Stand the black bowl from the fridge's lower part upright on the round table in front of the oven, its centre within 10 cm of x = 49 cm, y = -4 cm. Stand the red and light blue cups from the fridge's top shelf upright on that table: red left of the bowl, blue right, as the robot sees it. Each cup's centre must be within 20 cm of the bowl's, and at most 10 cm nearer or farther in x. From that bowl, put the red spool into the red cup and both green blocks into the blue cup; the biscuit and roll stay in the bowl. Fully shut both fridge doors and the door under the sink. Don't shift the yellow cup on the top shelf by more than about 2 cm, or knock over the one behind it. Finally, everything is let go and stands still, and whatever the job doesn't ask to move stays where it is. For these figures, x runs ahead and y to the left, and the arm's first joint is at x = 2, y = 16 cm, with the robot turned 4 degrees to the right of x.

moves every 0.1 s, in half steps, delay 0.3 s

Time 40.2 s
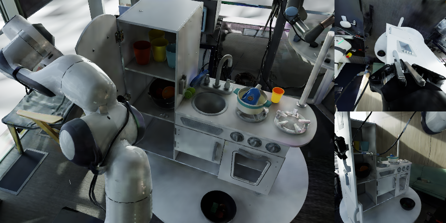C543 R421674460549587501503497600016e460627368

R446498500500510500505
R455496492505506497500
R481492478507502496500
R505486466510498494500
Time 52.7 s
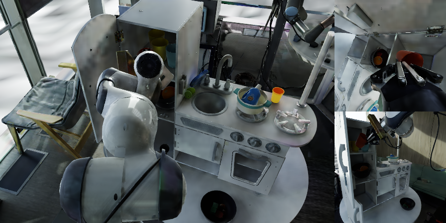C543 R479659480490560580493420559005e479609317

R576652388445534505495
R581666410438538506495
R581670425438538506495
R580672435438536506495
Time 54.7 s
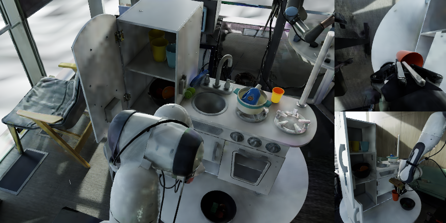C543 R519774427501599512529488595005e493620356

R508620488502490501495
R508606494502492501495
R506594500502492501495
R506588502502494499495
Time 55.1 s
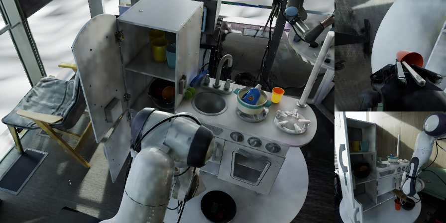C543 R521796421500599512526488596005e502634371

R506560502502494499495
R504536501502494499495
R504514499501494498495
R503502497
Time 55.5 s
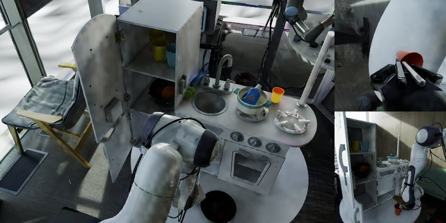C543 R521810421500599512525488596005e507646380

R502504494
R500504492
R498504491
R498504491
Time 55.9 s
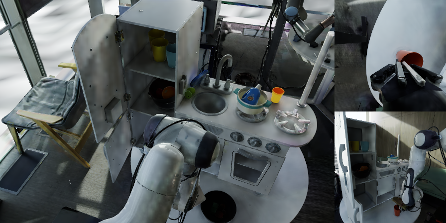C543 R522813422500599514524487596005e508650382

R498504491
R498504491
R498502491
R498504491498500501535
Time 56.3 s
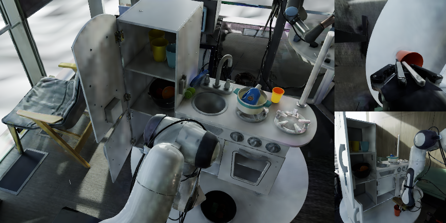C543 R522813422500599513522487597005e508650382

R498504491498500501535
R497476487499502502533
R497442489500502500523
R498398491502502501515
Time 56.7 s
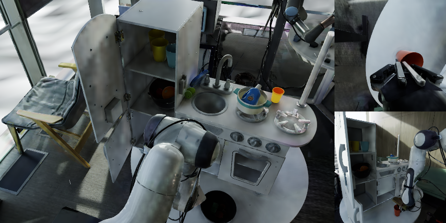C543 R522814421500599513522487597012e508650382

R500362492502502501505
R504322507500506500500
R506296522500510500500
R504278536498514499500
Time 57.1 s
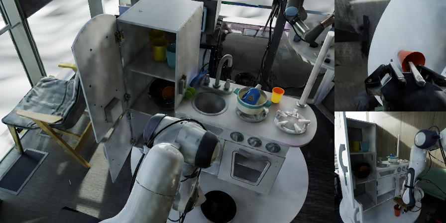C543 R522811420500599512522488597040e507647380

R500272544498518499500
R496274545500520500500
R492278545502520501500
R487286546504520499500
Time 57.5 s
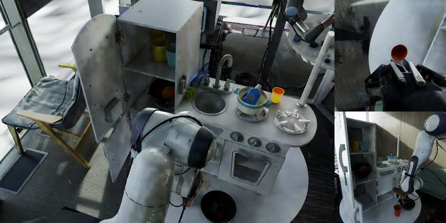C543 R526789425502599511524489596040e500630367

R484290550509520498500
R474294551514518495500
R465298551517516492500
R456302548522514489511
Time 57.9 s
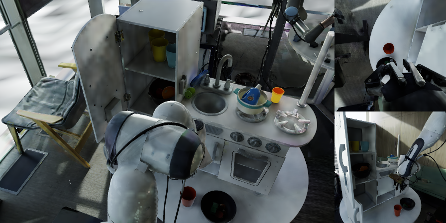C543 R526759433503599512531488594040e489617350

R447304548524514488511
R437306547529512485508
R433308546531512484500
R426312544534512482511
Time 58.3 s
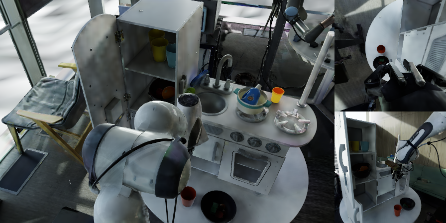C543 R523732443508598520536478591047e482611335

R422316541536510483511
R418318542538510482516
R418320542541510480507
R417320544543510479513
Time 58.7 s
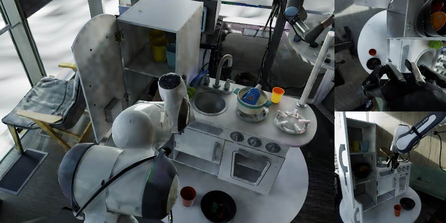C543 R514706453516592536537461584058e476609322

R421322547543510479506
R424322550545508479500
R425322554547508480500
R440340567543508481500
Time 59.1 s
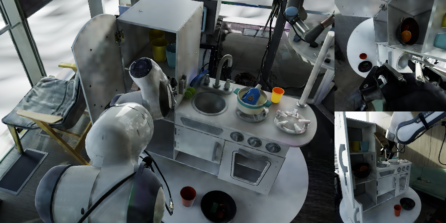C543 R501682461525582552534443575074e469609313

R452358576540508482500
R486402589530506488512
R511440605521504493512
R530474610513502497510
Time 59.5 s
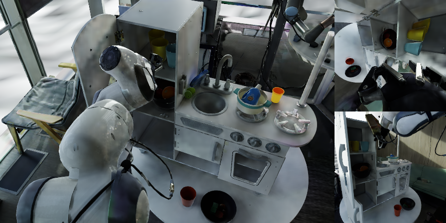C543 R490658469534567566529426560076e463610311

R537494616510500503500
R523496589507500504500
R506490562507498504500
R490482537508498502500
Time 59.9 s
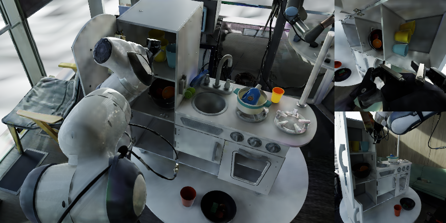C543 R492650480539559571526419553088e463610318

R480476519508500500500
R478476511508500500500
R481478507506500500500
R488484505
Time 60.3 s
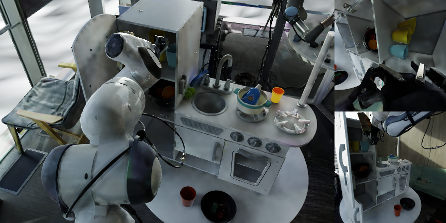C543 R496652489538560571527420553088e468610327

R496488501
R501494498
hold
hold
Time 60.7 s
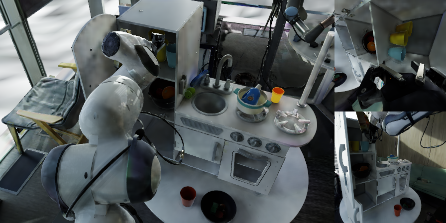C543 R493650490538558572527419552088e468610328

hold
hold
hold
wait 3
R501504498
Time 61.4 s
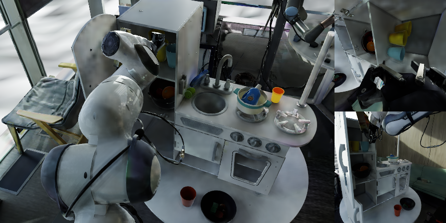C543 R494649490538558572527418551088e468610328

R501504498
R501504498
R501504498
hold
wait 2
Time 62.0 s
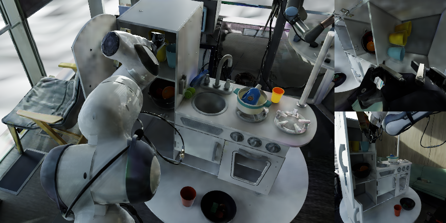C543 R494649490538558572527418551088e468610328

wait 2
R513520514
R523542529
R535548553
R541548578
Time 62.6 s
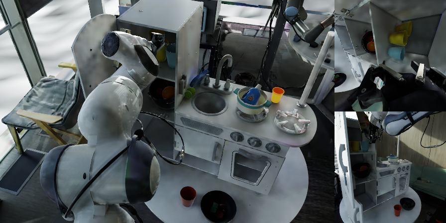C543 R494650490538558572526418551088e468610328

R539540594
R536530603502498507500
R526538592502498507500
R519548576500498506500
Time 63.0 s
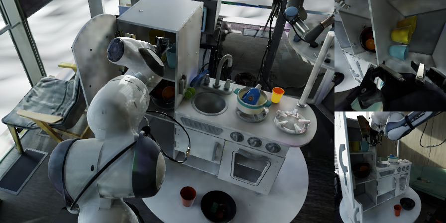C543 R499655493540557572525418551088e471610332

R510540555
R501524540
R496506530501500502489
R493498525501500502489
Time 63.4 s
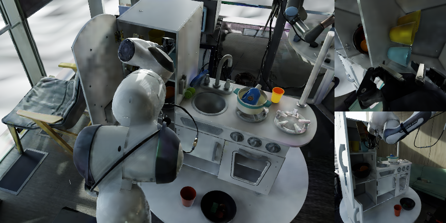C543 R504661502539557572525418551088e479612341

R494498523501500502479
R495502519499500502488
R493506504499500502476
R491506487498502501486
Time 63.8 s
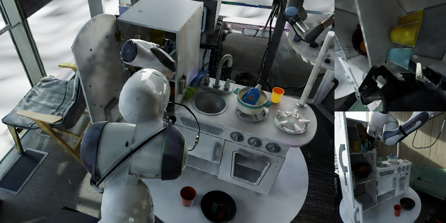C543 R504663504538557573526418551075e481613344

R486504469498502499470
R481500455498502499480
R480502445498502499468
R480502436498504499475
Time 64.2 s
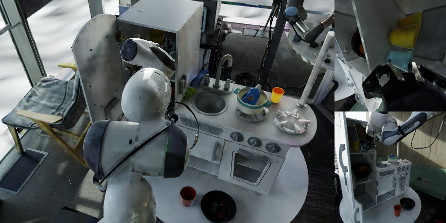C543 R503663506537557573527418551052e482613345

R482500437498504499467
R485498440499502502476
R491498450499502502486
R497498458499502502495
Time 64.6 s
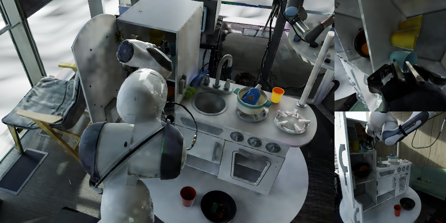C543 R500663504537557573526418551019e480613343

R501500465
R502500469
R504502472
R504500472
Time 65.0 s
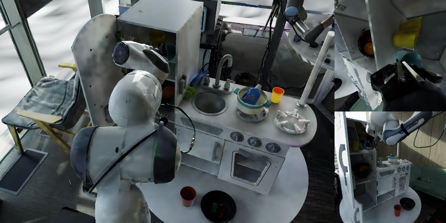C543 R498663501538557573526418551005e478612340

R503498474
R504498478
R504498487
R502500494
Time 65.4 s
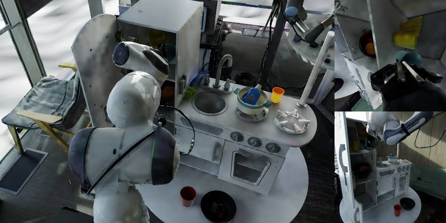C543 R498663499538558573528418551005e477611339

hold
R500502506
R500502508
R500502508
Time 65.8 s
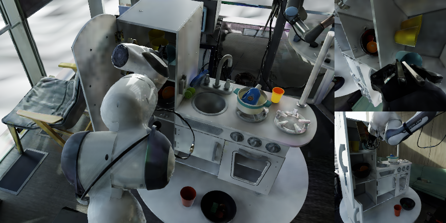C543 R498662496538557572527418551004e474611336

R500502508
R498502508
R498502508
R498502508
R498502508
R498500508
R498498506
R498496506
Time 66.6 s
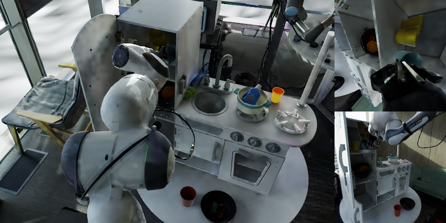C543 R499663496538558572527418551004e474611336

R499496504
hold
hold
hold
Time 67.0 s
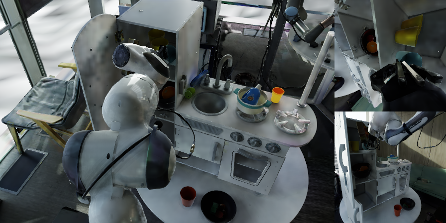C543 R499663497538558572527418551004e475611336

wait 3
R491494481
R483488464
R469484438
R460480412
R450482380
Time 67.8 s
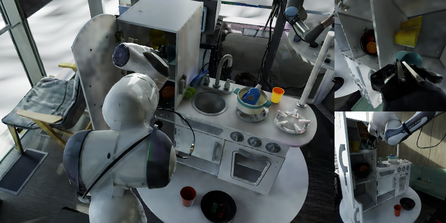C543 R498663497537558573527418551004e474611336

R448484359
R453490340
R458496329501504498496e404522330
R487518328493504502496
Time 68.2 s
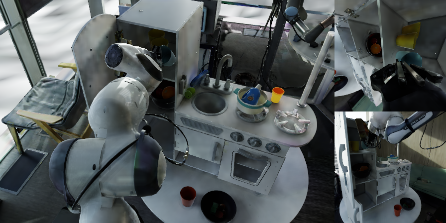C543 R491661490536559573527419552004e469610329

R515536332486504505496
R567570348476504510496
R601598366467502516496
R625618385461500520496
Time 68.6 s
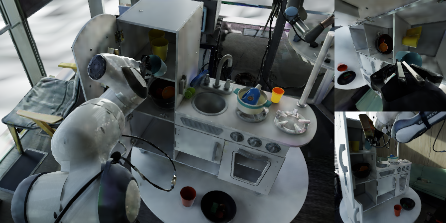C543 R483661472535561571527421554004e460611312

R631630401456498523496
R629632409456498525496
R624634418454498525496
R618636425456498525496
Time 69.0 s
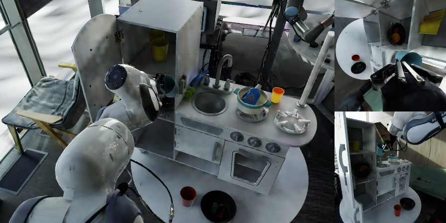C543 R498673454532573560531432566004e463612301

R615636428458498526496
R613638429460498524496
R612638431463500523496
R612638433467502520496
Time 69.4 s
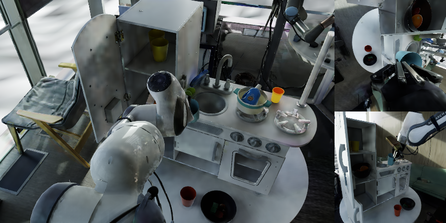C543 R518692442523588543537452579004e472611304

R611640437469504521496
R609642437474504518496
R609644437477506516496
R609648437482508512496
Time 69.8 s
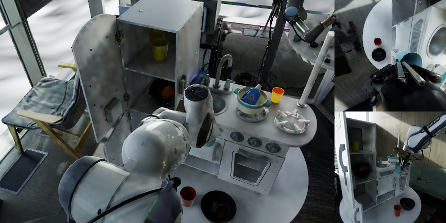C543 R536712431514595527541470586004e479609314

R611652437487510509496
R609658437490512508496
R607660436493514504496
R605662436497516503496
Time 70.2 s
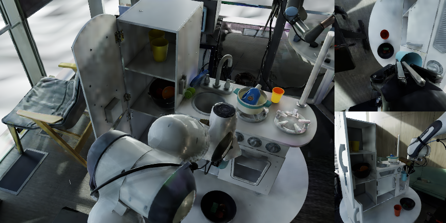C543 R551733421506599516544483588004e486611328

R603664435499516502496
R599666434499516502496
R599666436500516500496
R593662443502516501496
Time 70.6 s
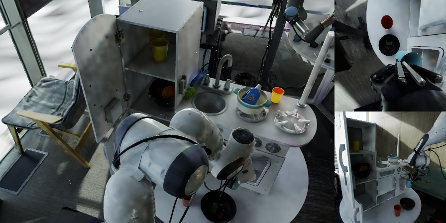C543 R566756410504599513550487586004e496617345

R589658448504516501496
R576646459504514501496
R564636470504512501496
R545618486504508499496
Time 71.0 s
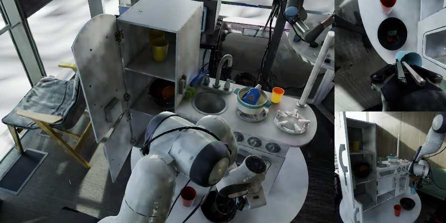C543 R579780400504599513556487582004e511629358

R532606496502506499496
R520594503e554580515
R515586506
R513558506
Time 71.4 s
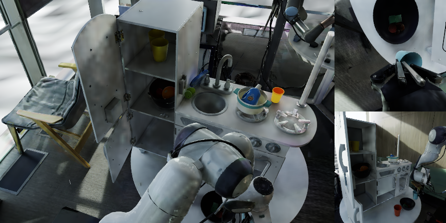C543 R586800394503599513560487579004e527643360

R513532504
R515510500
R509502498
R505504495
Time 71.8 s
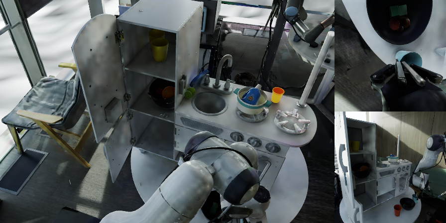C543 R587812395504599513560487579004e533653362

R504504495
R504504495
R504504495
R502504494
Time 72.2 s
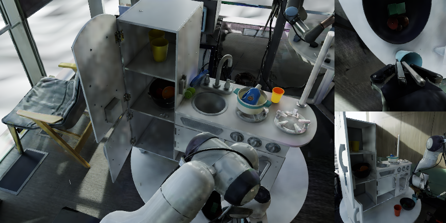C543 R588812395504599514561486578004e534654362

R502504494
R499504496
R499504496
R499504496
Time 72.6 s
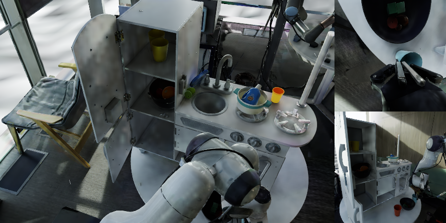C543 R588812395504599514561486578004e534654362

R499504496500500500536
R499504496500500500536
R496476491500500500534
R494442490500500500524
R492406492500500500515
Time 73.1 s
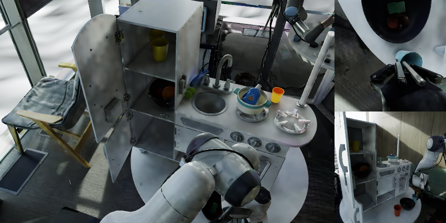C543 R588813395504599514561486578011e534654362

R485376486500500500506
R477376487499496502500
R465386492499492504500
R450416501497474503500
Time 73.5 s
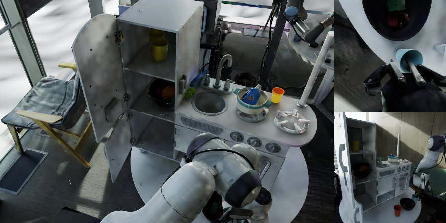C543 R590810394506599514561485578040e534652361

R440444508495458503500
R428464513491440502500
R424474521491428502500
R420476526489420501500
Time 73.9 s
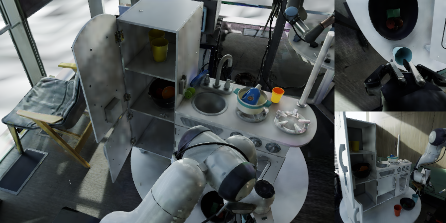C543 R589799394507599515556484581040e528644359

R422474528490416499500
R424472527490414499500
R424470527490414499500
R425470525490414499500
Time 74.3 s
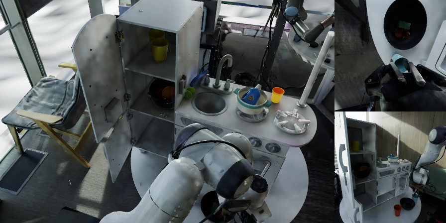C543 R582799398504599513525487596040e526642360

R425470523490414499500
R423470522490414499500
R426470521488414499500
R426472519488414499500
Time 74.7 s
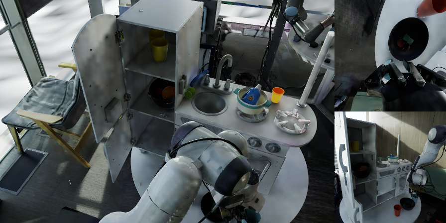C543 R573799404501599510483490598040e525641361

R426472519488416497500
R429472516488418497500
R432472512488420497500
R442476507488432497500
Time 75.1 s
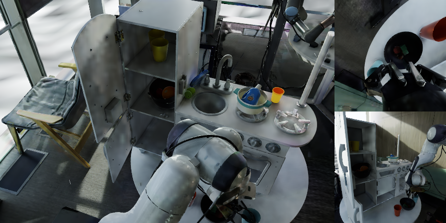C543 R565799410500600507444494582040e522641363

R449482503488442497500
R462506494490460499506
R475528487490474499506
R484528481492484500500
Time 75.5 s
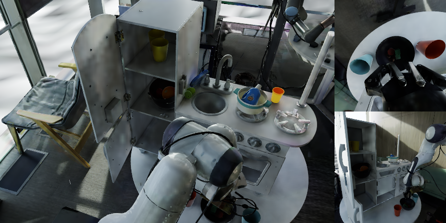C543 R557800416500600505418498557040e520641366

R494520484492490498500
R503506490495494496500
R505494495497494497500
R505490497497496497500
